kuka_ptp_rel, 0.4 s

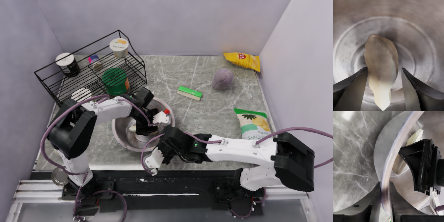R joints 66 81 44 -13 -2 -71, 169 12 101, 24 61 -76, 59 53 61, 15. L joints -36 105 64 -34 21 53, 269 74 30, -3 -43 -90, -100 3 1, 56. Camera -123 8 861, 51 -2 -86, -1 -100 2

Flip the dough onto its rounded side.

R: GRIP(6.8)
L: PTP_REL {A1 0.13, A2 -0.10, A3 -0.32, A4 0.34, A5 0.23, A6 0.10}
L: GRIP(47.0)
